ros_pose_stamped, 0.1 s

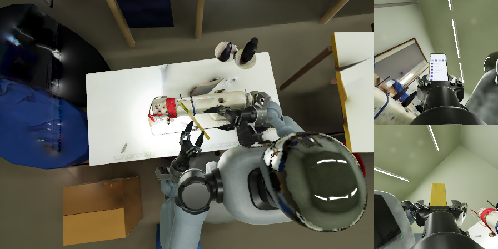R 222 121 391, -8 91 40, 74 33 -59, 102. L 204 170 388, 70 -44 56, -71 -35 61, 76. Camera 75 217 1136, 18 -1 -98, -12 -99 -1
right_pose: {position: {x: 0.2222, y: 0.1209, z: 0.3912}, orientation: {x: -0.486, y: -0.253, z: -0.316, w: 0.775}}
right_gripper: {position: 0.1019}
left_pose: {position: {x: 0.2037, y: 0.1697, z: 0.3879}, orientation: {x: 0.464, y: 0.064, z: 0.678, w: 0.566}}
left_gripper: {position: 0.0764}

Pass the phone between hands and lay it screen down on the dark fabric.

right_pose: {position: {x: 0.2213, y: 0.1231, z: 0.3970}, orientation: {x: -0.482, y: -0.242, z: -0.317, w: 0.780}}
right_gripper: {position: 0.1032}
left_pose: {position: {x: 0.2031, y: 0.1625, z: 0.3963}, orientation: {x: 0.449, y: 0.062, z: 0.682, w: 0.574}}
left_gripper: {position: 0.0357}
